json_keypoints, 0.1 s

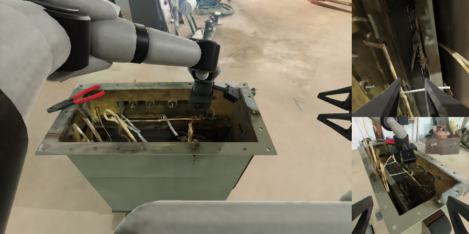R 377 -298 801, 49 86 -17, 87 -50 -1, 89. L 508 -23 666, 8 -3 -100, -97 24 -8, 29. Base. Camera 63 59 1086, 70 0 -72, 1 -100 0
{"right": {"points": [318.2, -400.2, 820.9, 329.7, -270.4, 801.2, 424.1, -324.6, 800.2]}, "left": {"points": [498.9, -19.7, 785.1, 484.7, -17.5, 663.5, 532.1, -29.3, 667.7]}, "base": [0.0, 0.0, 0.000]}

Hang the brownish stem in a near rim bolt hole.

{"right": {"points": [318.2, -400.5, 820.8, 329.7, -270.7, 801.3, 424.1, -324.8, 800.3]}, "left": {"points": [504.7, -34.6, 762.5, 490.7, -19.0, 641.7, 538.5, -33.6, 644.7]}}
